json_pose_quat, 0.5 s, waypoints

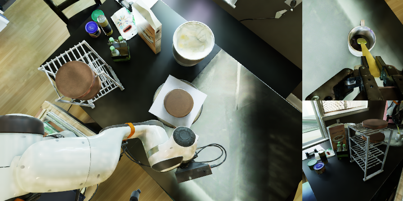R 310 -607 210, -34 -38 -86, -76 65 1, 20. Camera 430 -375 968, 7 9 -99, 54 -84 -4
{"arm": {"position": [0.310, -0.607, 0.210], "rotation": [0.242, 0.404, -0.876, 0.105], "gripper": 0.020}}

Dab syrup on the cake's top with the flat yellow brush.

{"arm": {"position": [0.306, -0.614, 0.189], "rotation": [0.238, 0.399, -0.879, 0.105], "gripper": 0.000}}
